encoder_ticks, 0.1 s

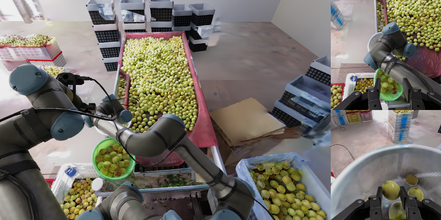R joints -38 -157 -34 -214 -94 178, 644 382 157, 40 60 -69, 82 -57 -1, 37. L joints -46 -54 -110 -86 72 40, 372 308 577, 48 -1 -88, 0 -100 1, 45. Camera -81 -9 1083, 68 -2 -73, 0 -100 2
1616,265,1659,-391,983,4070,37,1524,1434,800,1068,2867,2508,45

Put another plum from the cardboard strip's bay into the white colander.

1618,218,1728,-415,984,4072,36,1524,1434,800,1068,2867,2508,45
